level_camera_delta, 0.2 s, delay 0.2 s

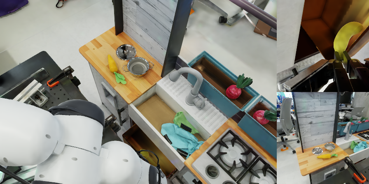R -3 1072 243, 10 62 78, -19 78 -60, 11. Camera 881, 0 88 47, 100 0 0

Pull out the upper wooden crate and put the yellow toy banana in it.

R535522509496539523489
